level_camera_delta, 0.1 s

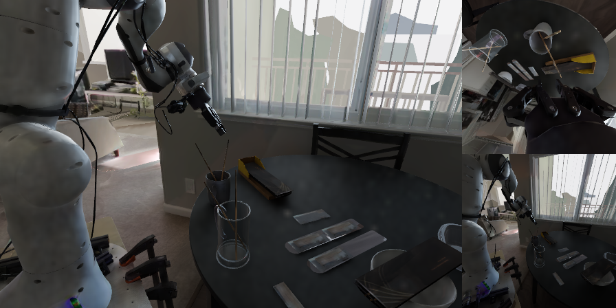R -30 304 912, 58 78 -25, 9 24 97, 43. Camera 562, 0 39 92, 100 -1 0

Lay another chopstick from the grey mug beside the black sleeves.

R491513523486474501499
